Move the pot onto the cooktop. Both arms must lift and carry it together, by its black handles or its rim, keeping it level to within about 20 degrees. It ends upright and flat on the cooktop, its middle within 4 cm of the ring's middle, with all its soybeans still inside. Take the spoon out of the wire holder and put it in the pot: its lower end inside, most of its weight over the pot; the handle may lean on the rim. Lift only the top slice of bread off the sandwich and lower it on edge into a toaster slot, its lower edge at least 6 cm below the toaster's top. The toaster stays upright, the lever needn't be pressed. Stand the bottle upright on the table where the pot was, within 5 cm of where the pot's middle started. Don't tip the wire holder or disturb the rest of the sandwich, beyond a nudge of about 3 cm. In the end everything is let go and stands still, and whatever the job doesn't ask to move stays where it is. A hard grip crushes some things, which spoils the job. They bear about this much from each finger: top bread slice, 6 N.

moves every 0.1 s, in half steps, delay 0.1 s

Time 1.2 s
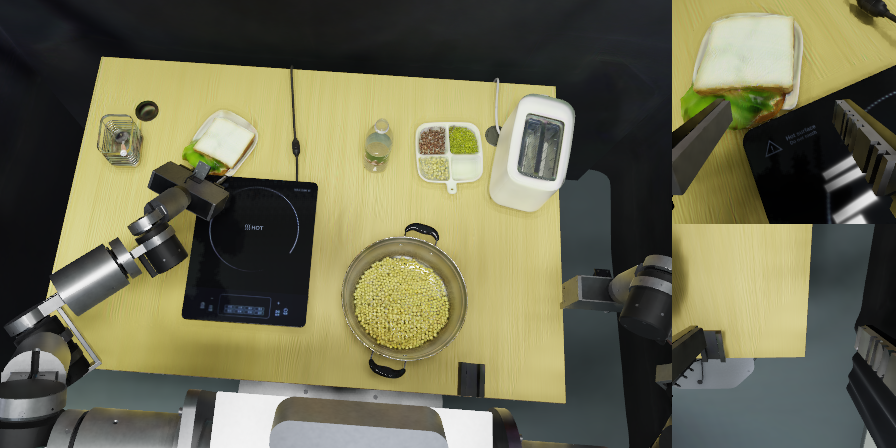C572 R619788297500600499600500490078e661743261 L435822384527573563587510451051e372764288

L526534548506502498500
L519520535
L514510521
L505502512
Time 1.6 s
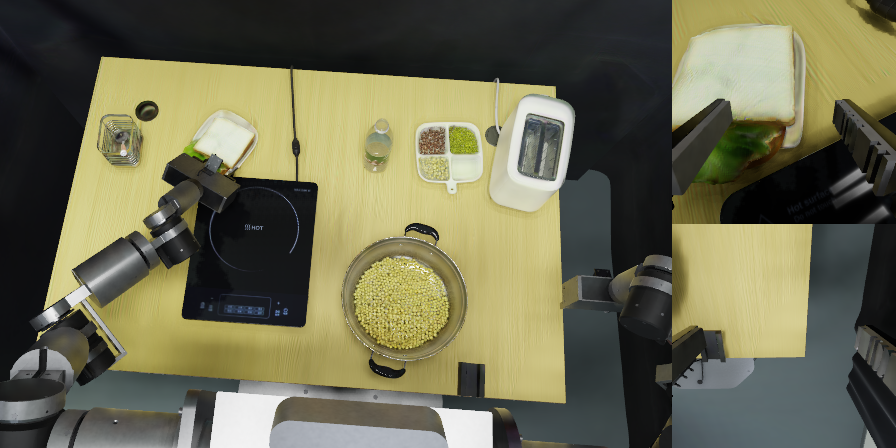C572 R619788297500600499600500490078e661743261 L439830392529570565586512450051e380765291

L504498506
L504496504
L502496504
L502496504
L504496504
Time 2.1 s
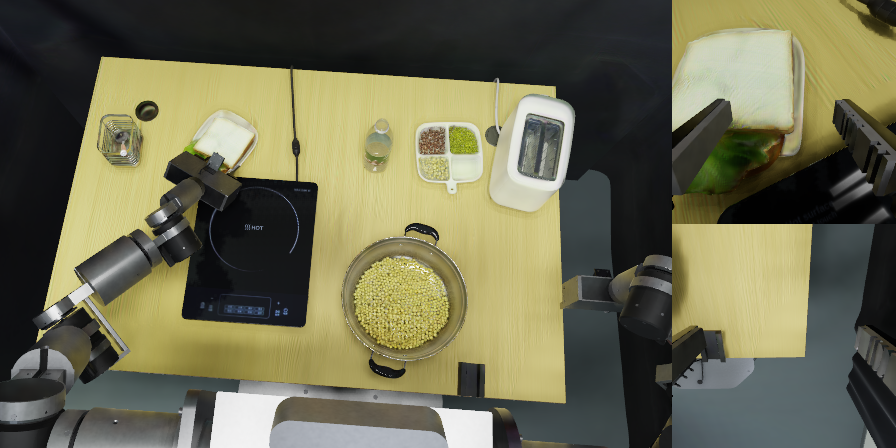C572 R619788297500600499600500490078e661743261 L439830393529570566586512450051e382765292

hold
hold
hold
L487506513498492496500
L474512528495486492500
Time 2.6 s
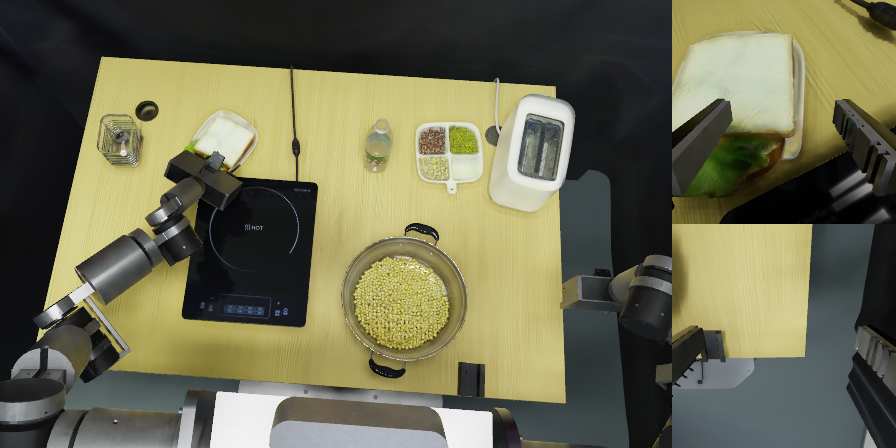C572 R619788297500600499600500490078e661743261 L439830394529570566586511451051e382765292

L467516539493482489495
L463516543493480489495
L473520538495484490500
L482524530497488492500
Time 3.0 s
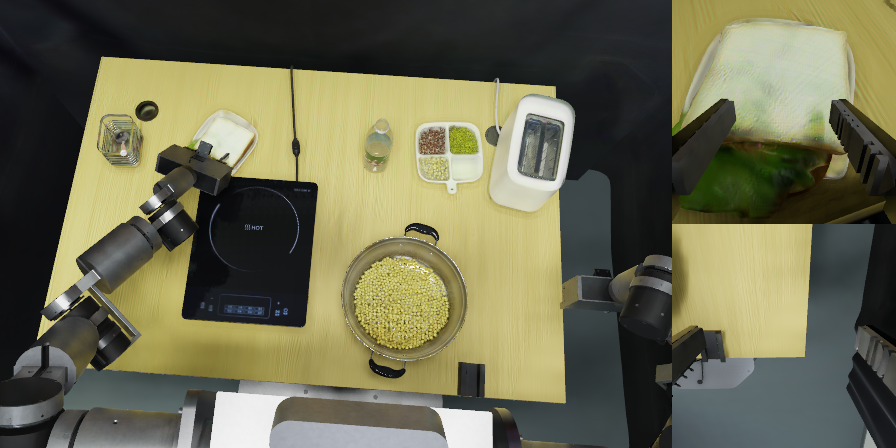C572 R619788297500600499600500490078e661743261 L431835403525571566593502463047e387762296

L493520517500494496500
L501516508
L502516502
L502516498
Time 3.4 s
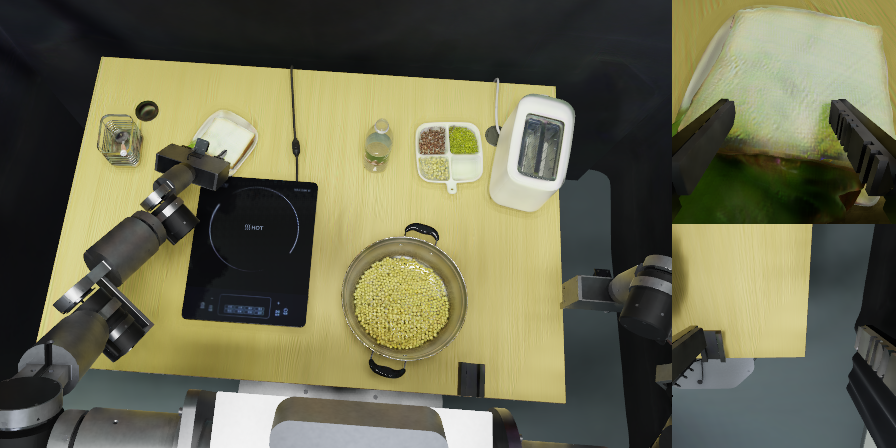C572 R619788297500600499600500490078e661743261 L430838405524571567594500466047e391761299

L502514498
L500510496
L500504498
hold
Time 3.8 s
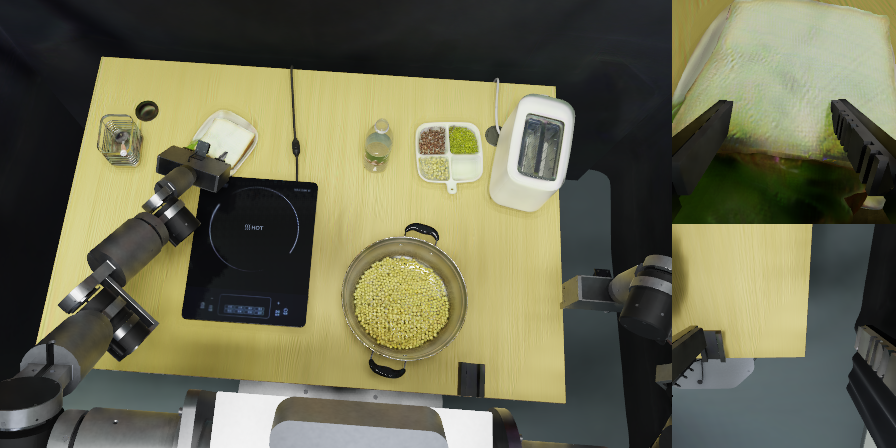C572 R619788297500600499600500490078e661743261 L430840405524570567594500466047e393761298

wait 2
L499504494
L499506490
L503504490498492500500
L505502492498482500500
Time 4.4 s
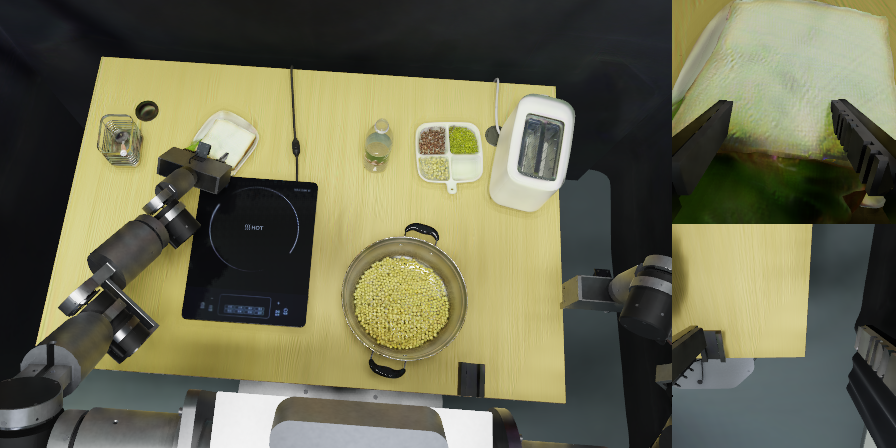C572 R619788297500600499600500490078e661743261 L430841404522570567595500468047e395763297

L509502493500480500500
L511502493500480500500
L513500493500480500500
L511500493500480502500
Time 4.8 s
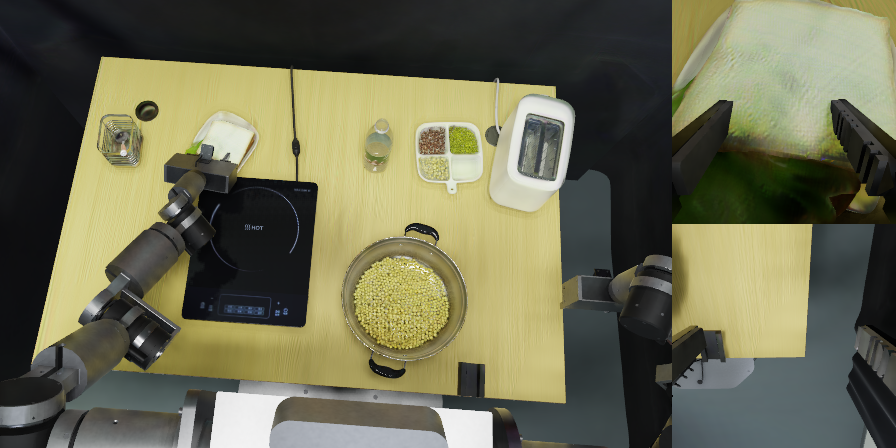C572 R619788297500600499600500490078e661743261 L432840403512570570599499484047e402766293

L508490497500490502500
L504478502
L504474500
L506476496498504502500
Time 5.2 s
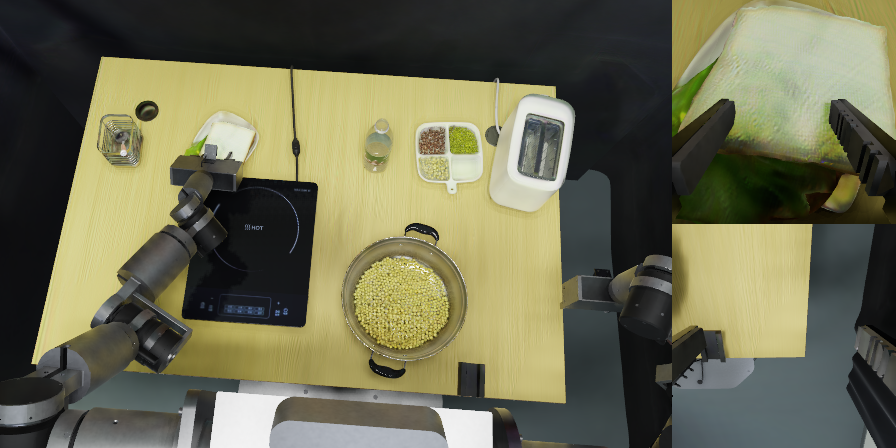C572 R619788297500600499600500490078e661743261 L433837402508570571599500488047e404767291

L517476485499512506500e470504499
L526474478499518508500e468506497
L528480474497520512500
L530480473497520512500
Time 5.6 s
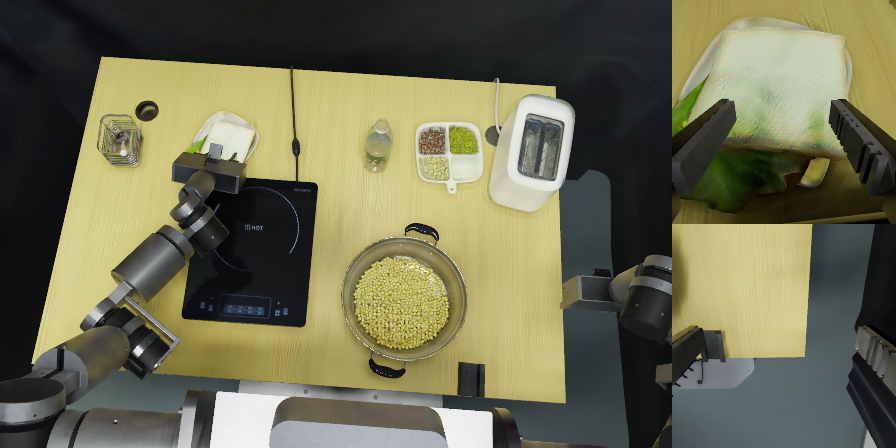C572 R619788297500600499600500490078e661743261 L437832399511572569597505478047e400768290

L524486480499516508500
L515492487500510504500
L505496494
hold
